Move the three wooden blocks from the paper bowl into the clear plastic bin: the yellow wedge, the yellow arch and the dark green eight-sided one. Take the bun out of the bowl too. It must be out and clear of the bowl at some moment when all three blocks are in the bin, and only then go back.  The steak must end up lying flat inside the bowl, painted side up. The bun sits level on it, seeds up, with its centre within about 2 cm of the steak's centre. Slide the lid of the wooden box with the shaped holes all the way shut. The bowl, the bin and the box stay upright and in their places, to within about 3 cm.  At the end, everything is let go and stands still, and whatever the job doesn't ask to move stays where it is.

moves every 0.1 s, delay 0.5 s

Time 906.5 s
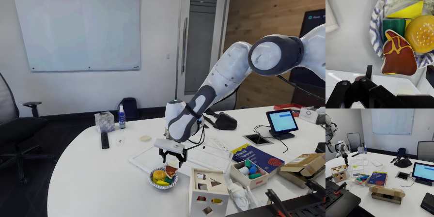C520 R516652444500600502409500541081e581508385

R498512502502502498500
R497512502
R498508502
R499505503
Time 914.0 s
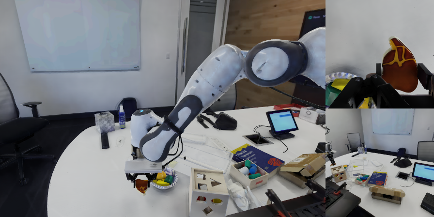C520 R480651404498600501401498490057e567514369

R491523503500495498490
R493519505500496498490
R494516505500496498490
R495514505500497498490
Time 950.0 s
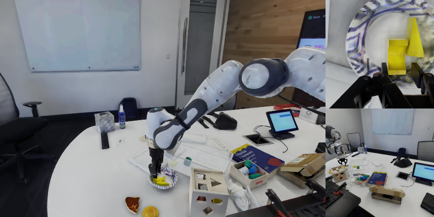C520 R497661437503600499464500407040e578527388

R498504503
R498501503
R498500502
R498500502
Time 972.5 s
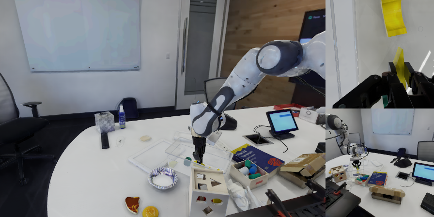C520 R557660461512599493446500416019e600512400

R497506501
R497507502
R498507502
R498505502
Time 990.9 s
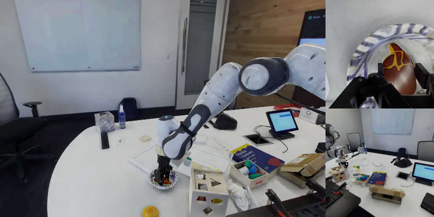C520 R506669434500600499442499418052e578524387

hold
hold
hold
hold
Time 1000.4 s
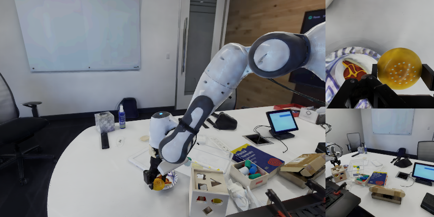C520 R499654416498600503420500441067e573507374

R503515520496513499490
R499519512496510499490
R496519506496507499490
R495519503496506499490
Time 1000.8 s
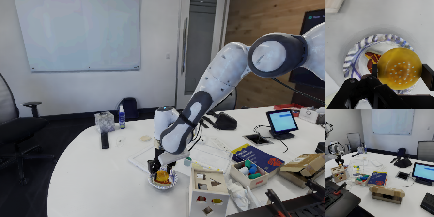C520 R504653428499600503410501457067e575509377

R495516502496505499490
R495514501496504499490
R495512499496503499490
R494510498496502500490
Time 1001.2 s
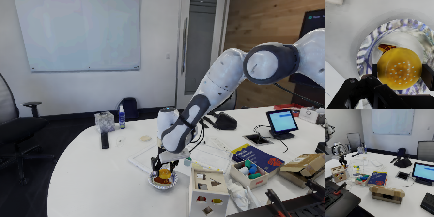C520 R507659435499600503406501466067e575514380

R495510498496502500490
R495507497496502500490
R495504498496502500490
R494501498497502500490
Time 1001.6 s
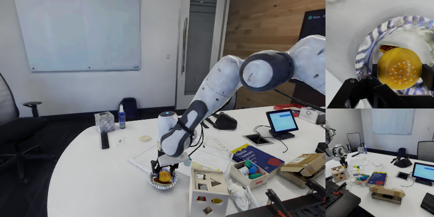C520 R507664436500600503405501469067e574518381

R494500498497502500490
R495499497497502500490
R495499497496502500490
R496500497497501499490
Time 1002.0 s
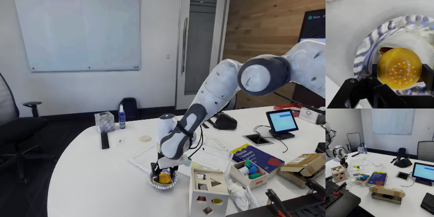C520 R507666436500600503405501469067e574521381

R496502497
R496505498
R497506498
R499505499
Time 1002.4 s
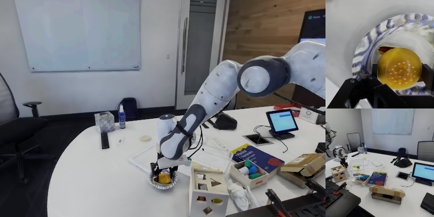C520 R506666436500600502404500470067e574522382

R500503500
hold
R500500500499499500514
R501500499499499500508
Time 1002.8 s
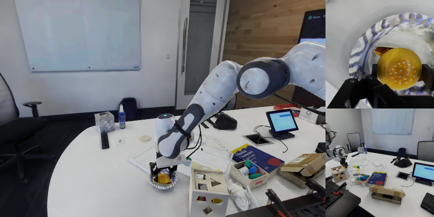C520 R505667436500600501404501472067e573523381

R501500499499498500508
hold
hold
hold
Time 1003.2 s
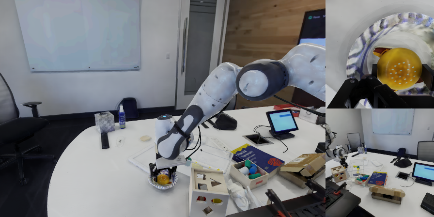C520 R505668436501600501404501472067e573524381

hold
hold
hold
hold
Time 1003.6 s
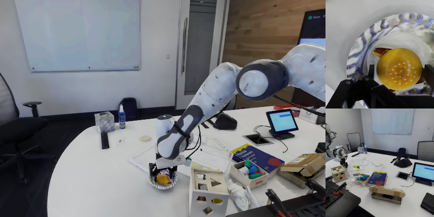C520 R505668436501600500405501470075e573524382

hold
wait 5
R503490498
R507481495
R507463495
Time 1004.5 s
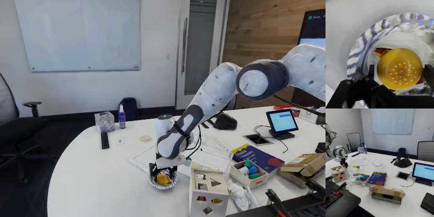C520 R505668435500600500405500470075e573523382

R507446495
R505430496
R505421496
R506418495500500499512
R507418494499501499512
R509427492499501499509
R510435491
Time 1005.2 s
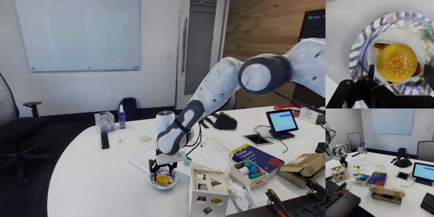C520 R504659436500600500405500470075e575517381

R511457491
R511476491
R510491492
R509498493
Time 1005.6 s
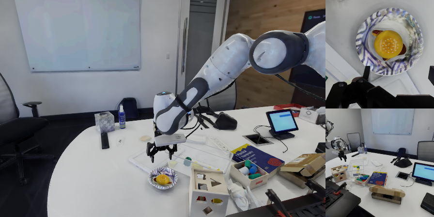C520 R502636438500600500405500470087e578503378

R506498495
R503496498
R500495501
R498496502
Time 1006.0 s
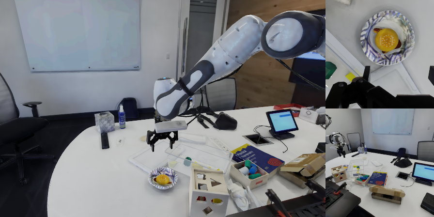C520 R503626437500600500404500470087e581495375

R498498502
R498501502
R498502502
R498502502
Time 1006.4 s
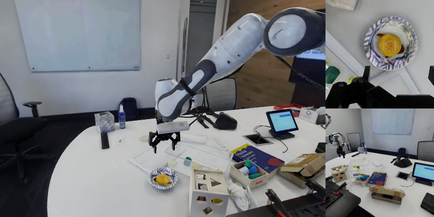C520 R505626435501600499404501470087e582494375

R498502502
R499502502
R499502501
R499502501
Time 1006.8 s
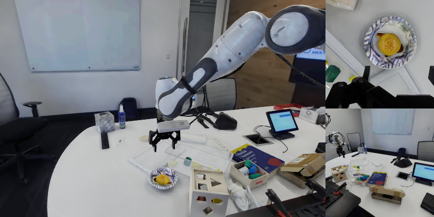C520 R505625435501600499404500471087e583493375

R499502501
R499502501
R499502501
R499502501
R499502501
R499502501
R499501501
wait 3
R514500503
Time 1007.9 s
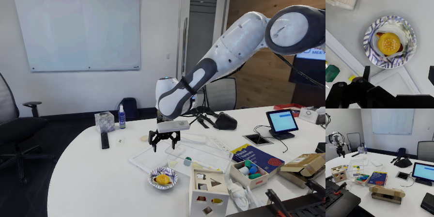C520 R505625435500600499404500470087e582493375

R529500505
R534500504
R544497502
R547493499
R547490497
R541489495499497501500
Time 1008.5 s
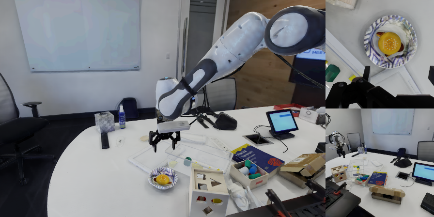C520 R506626437501600500404501471087e583493375

R536488493499497501500
R531489492499497501500
R527490491499497501500
R523491492499497501500
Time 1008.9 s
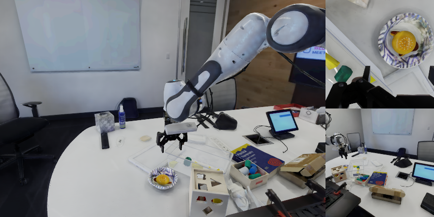C520 R517628440501600501404501473087e586491376

R520491492499497501500
R518491493499497501500
R518491493499497501500
R517491494499497500500
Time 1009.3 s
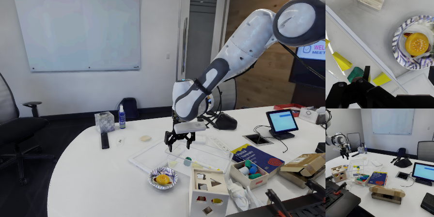C520 R525627440501600501404501473087e589487376

R516491494499497500500
R513492494499497501500
R510492493499497501500
R509492493499497501500
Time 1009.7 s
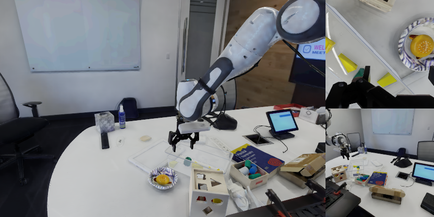C520 R528627440501600501404501473087e591486376

R507492493499497501500
R507492493499497501500
R507492493499497501500
R506492493
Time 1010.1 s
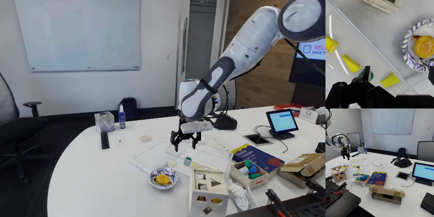C520 R531627441501600501404501473087e592485376

R503494494
R501496496
R499499497
R498501499
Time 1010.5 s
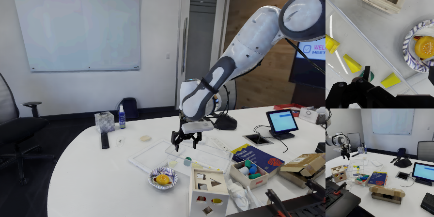C520 R532627440501600501404501472087e593484376

R498503501
R498503502
R499502502
R499502502
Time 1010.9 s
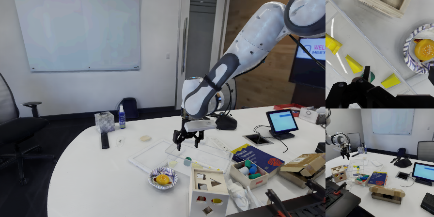C520 R533624439500600500405500470087e594482375

R499502502
R498502502
R498502502
R498502502
R498502502
R498502502
R498502502
R499502501
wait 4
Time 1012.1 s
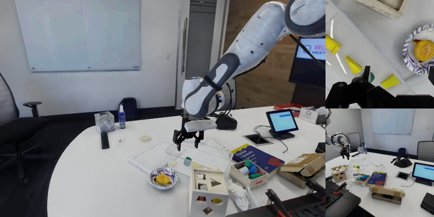C520 R533625439500600500405500470087e594482375

hold
hold
hold
hold
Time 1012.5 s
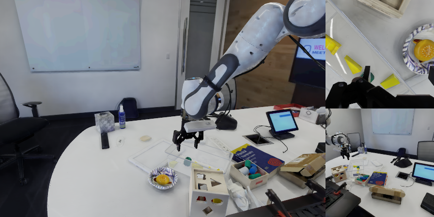C520 R533625439500600500405500470087e594482375

hold
hold
hold
hold
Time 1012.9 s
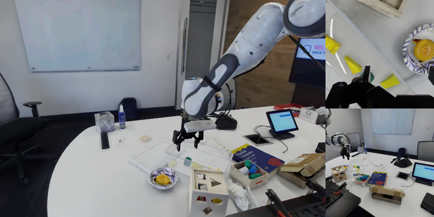C520 R533625439500600500405500470087e594482375

hold
hold
hold
hold
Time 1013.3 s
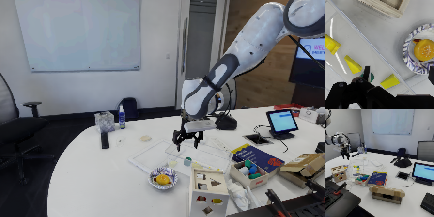C520 R533625439500600500405500470087e594482375

done
